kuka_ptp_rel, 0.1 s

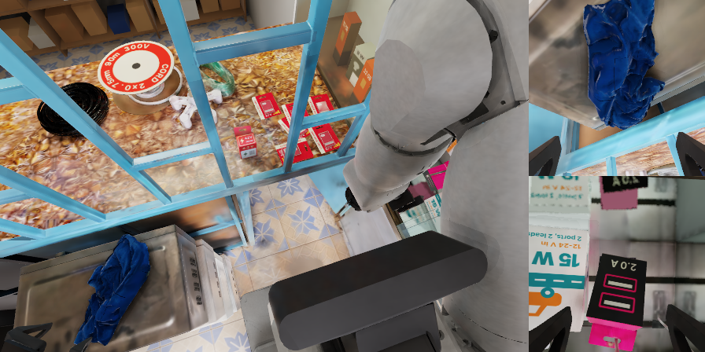R joints 38 -194 1 141 -95 -52 2, 302 -390 71, 1 -89 -45, 100 1 0, 74. L joints 16 156 -69 -138 -105 9 -24, 209 513 103, 40 -14 -91, 59 80 13, 89. Camera 166 89 722, 40 -13 -91, -30 -95 0

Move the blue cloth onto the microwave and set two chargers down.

R: PTP_REL {A1 2.19, A2 -0.06, A3 2.24, A4 -0.82, A5 -0.52, A6 -0.17, A7 -2.03}
R: GRIP(75.8)
L: GRIP(90.0)
